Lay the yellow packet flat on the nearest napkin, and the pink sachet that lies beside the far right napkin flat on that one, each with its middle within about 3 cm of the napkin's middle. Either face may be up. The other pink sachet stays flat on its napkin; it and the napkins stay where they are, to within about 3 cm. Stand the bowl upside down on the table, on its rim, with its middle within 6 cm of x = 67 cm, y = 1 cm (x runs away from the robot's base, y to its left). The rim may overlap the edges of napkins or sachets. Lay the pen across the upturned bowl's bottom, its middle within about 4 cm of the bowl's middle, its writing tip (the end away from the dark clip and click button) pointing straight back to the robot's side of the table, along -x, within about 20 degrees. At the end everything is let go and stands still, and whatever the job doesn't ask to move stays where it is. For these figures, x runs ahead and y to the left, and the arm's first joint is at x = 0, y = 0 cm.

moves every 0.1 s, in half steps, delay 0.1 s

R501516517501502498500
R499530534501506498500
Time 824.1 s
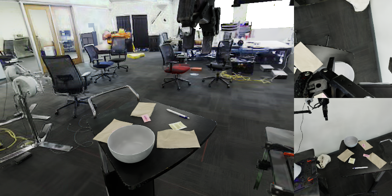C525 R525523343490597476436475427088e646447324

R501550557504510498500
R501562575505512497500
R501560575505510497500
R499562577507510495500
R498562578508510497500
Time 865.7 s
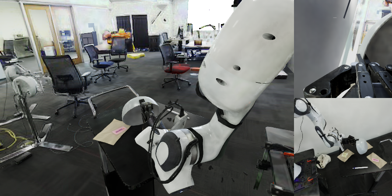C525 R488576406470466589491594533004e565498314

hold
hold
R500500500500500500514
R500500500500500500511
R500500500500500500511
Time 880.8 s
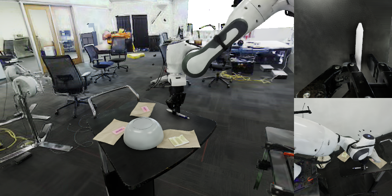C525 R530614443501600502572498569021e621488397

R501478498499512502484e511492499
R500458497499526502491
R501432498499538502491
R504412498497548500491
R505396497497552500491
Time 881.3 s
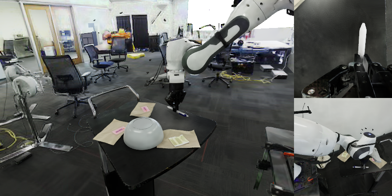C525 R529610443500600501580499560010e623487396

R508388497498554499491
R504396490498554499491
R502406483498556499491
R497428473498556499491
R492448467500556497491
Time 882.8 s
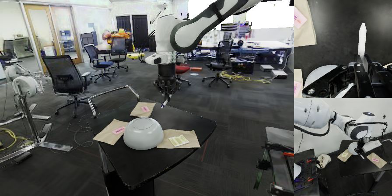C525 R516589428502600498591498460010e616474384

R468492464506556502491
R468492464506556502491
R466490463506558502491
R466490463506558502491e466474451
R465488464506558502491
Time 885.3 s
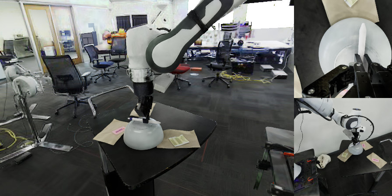C525 R493595396503600499463501407010e594474369

R479510506500516506491
R479504508502510507491
R479498508502506507491
R482498508500504506491
R483498507500504506491
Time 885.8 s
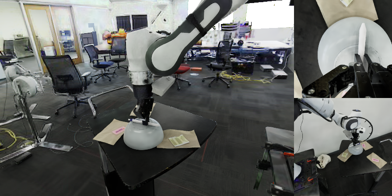C525 R492597396503600499457501410010e593475369

R483498507500504506491
R486498507
R490496505
R495498503
hold
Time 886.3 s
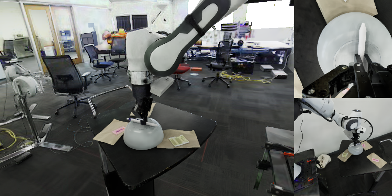C525 R490597397500600500455500411010e592475368

hold
hold
hold
R501500498500498500531
R501500498500498500531
R501500498500498500530
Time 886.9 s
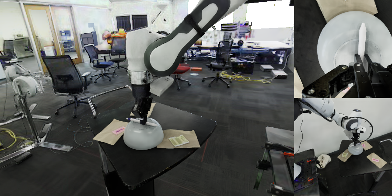C525 R490597397500600500455500411014e592475368

R501500498500500500522
R501500498500500500513
hold
hold
hold
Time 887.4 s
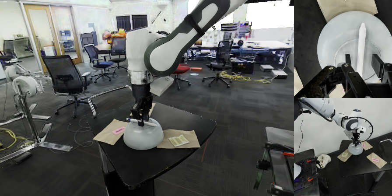C525 R490597397500600500456500410041e592475368

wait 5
R501478498500500500512
R501456498500500500512
R503420500500500500531
R504390501501500498522
R510378501500500497535
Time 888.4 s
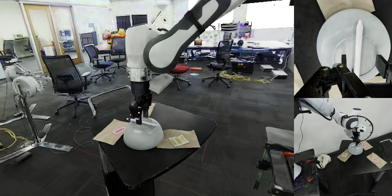C525 R488593397499600500455499411057e593474367

R516378500500500494527
R520414502500498494518
R520450502500498494510
R520478502497500495500
R518492500497500495500
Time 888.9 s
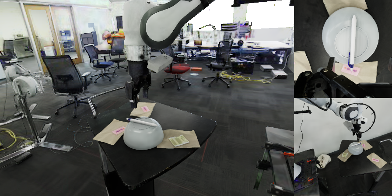C525 R488576397498600501456500410088e597468362

R518496500497500495500
R518496500497500495500
R513494501
R508494499
R503494500
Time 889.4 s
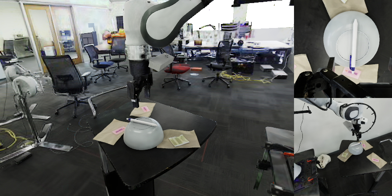C525 R490576397500600500456500410088e597468363

R500494500
R500496500
R499496502
hold
hold
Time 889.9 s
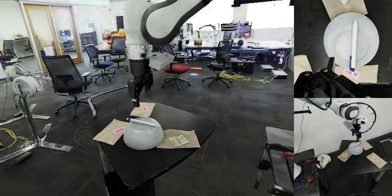C525 R490576397500600499456499410088e598467363

hold
hold
hold
hold
hold
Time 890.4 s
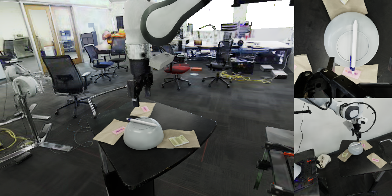C525 R490576397500600499456500410088e598467363

hold
hold
hold
hold
hold
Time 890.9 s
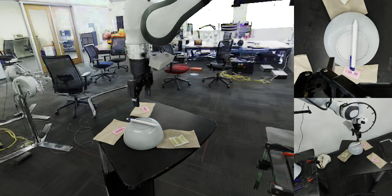C525 R490576397500600499456500410088e598467363

hold
hold
hold
hold
hold
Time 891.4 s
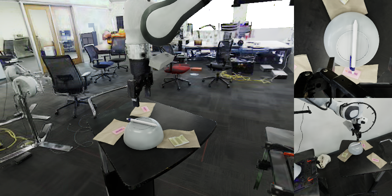C525 R490576397500600499456500410088e598467363

done
